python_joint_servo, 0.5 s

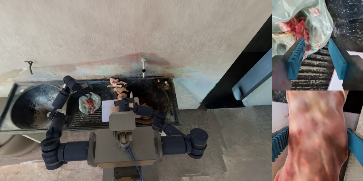R joints 153 -121 18 57 25 -91 -113, 463 27 27, 47 9 -88, 18 -98 0, 68. L joints -139 -76 126 -92 -46 108 -62, 516 328 80, 14 -21 -97, 28 -93 24, 31. Camera -185 -44 1234, 53 -3 -85, -6 -100 0
right.servo_j([2.669, -2.115, 0.310, 1.001, 0.444, -1.592, -1.972])
right.gripper.move(0.068)
left.servo_j([-2.426, -1.320, 2.203, -1.609, -0.811, 1.888, -1.081])
left.gripper.move(0.031)

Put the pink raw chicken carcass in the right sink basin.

right.servo_j([2.694, -1.991, 0.420, 1.258, 0.474, -1.755, -2.019])
right.gripper.move(0.027)
left.servo_j([-2.420, -1.321, 2.262, -1.594, -0.790, 1.690, -0.669])
left.gripper.move(0.032)
